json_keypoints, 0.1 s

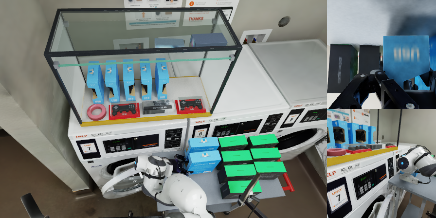R 408 -269 -130, 6 -90 -42, 100 8 -2, 55. Camera 4 -12 1028, 58 -8 -81, -5 -100 7
{"arm": {"points": [400.5, -160.5, -79.7, 370.7, -271.9, -129.6, 445.1, -266.0, -131.2]}}

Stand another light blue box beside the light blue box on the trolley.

{"arm": {"points": [411.5, -170.2, -77.1, 400.6, -281.1, -124.8, 435.3, -279.1, -124.8]}}
